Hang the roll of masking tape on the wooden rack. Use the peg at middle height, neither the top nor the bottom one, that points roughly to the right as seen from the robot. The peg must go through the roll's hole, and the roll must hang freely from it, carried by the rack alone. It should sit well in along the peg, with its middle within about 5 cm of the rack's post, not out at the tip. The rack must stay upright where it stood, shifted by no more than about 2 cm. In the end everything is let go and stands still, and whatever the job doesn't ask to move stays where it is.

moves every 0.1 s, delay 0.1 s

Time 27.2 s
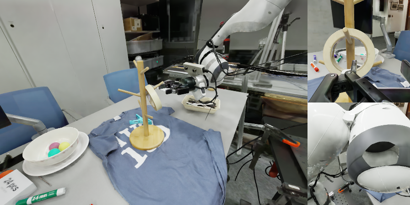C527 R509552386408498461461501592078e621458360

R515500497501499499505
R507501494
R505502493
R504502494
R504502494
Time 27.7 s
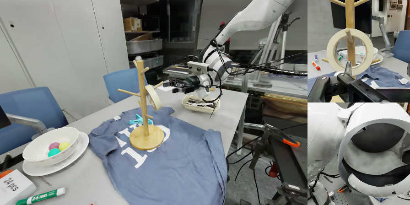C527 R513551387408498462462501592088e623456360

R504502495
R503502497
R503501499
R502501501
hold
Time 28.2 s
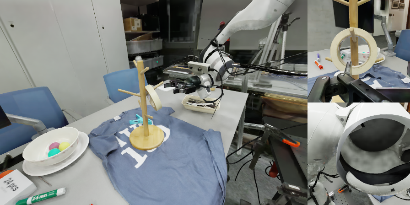C527 R514552386408499461461501592088e623456359

hold
hold
hold
hold
hold
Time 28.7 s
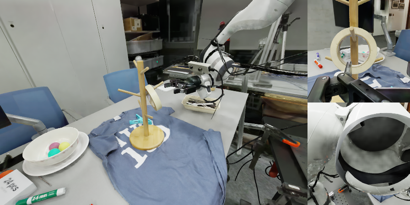C527 R514552386408500461461500592088e623456359

hold
hold
hold
hold
hold
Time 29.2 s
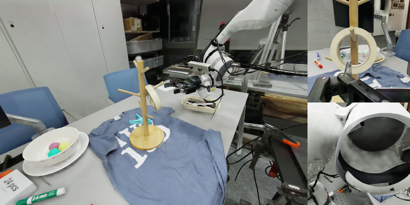C527 R514552386408500461461500592088e623456359

hold
hold
hold
hold
hold
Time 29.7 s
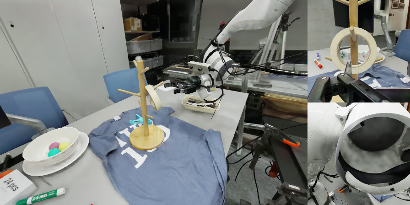C527 R514552386408500461461500592088e623456359

done
